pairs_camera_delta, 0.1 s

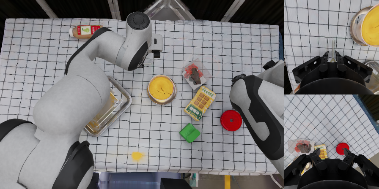R 396 -1 770, 0 17 98, 69 71 -13, 85. L -6 -163 908, 2 18 98, 2 98 -18, 24. Camera 911, 0 -17 -99

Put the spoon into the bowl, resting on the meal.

R: position x=+0 y=+0 z=+0 | L: position x=-8 y=+3 z=+6 rotation rx=+0.9 ry=-0.8 rz=+0.7 grip=+1
